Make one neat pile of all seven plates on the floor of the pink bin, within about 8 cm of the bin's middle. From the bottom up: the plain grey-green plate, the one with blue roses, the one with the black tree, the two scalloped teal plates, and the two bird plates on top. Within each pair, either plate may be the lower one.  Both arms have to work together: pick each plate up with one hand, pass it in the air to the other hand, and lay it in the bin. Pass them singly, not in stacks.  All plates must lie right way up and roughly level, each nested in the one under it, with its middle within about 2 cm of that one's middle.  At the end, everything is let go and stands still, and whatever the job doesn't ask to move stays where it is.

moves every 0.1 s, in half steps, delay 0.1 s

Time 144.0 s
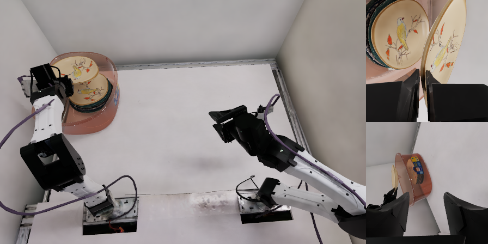C561 R529667346468545584535587466051 L382678392461562568496425567006

R496498500 L499462512512500499494
R496496500 L502478506508500497494
L502490502506500496494
L500494502
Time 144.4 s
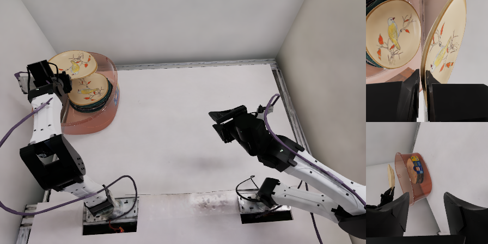C561 R529667346468545583535587466051 L383674393461560570496423563006

L498494500
R500496502 L498494500
R500496502 L500494500
R500496502 L500494502
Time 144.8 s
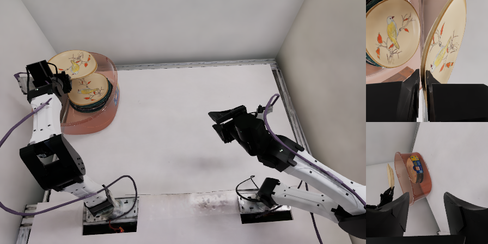C561 R529668346468545583535587466051 L382674393462560571495422563006

R500496502 L500496502
R500496502
R500496502
R500496502
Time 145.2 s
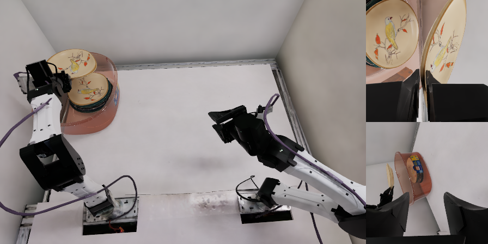C561 R529667346468545583535587466051 L382673394461558571496422562006

L502502496
L502502496
L502502496
L502504496
L502516498
L502530498
L502568502
